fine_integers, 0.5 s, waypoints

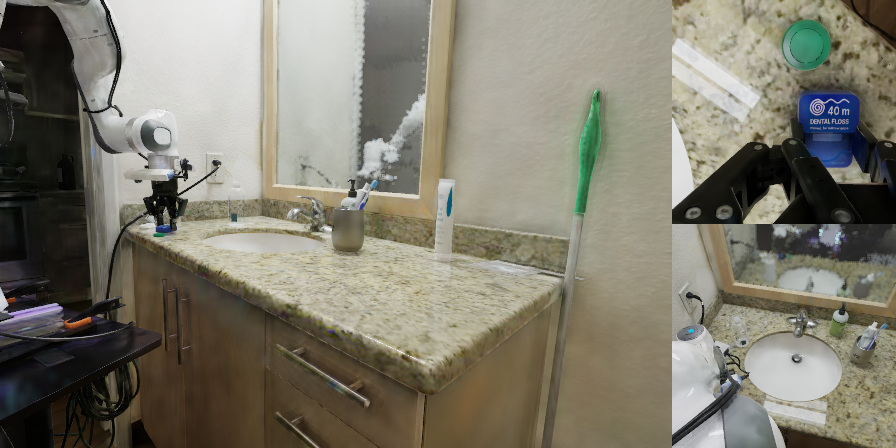R 526 80 19, 0 -1 -100, -22 98 0, 40. Camera -289 -828 204, 91 38 -14, 39 -92 3
52626,8014,1857,3481,-31172,80,4018

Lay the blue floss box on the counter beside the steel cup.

53730,-1668,7115,2347,-31264,1,13
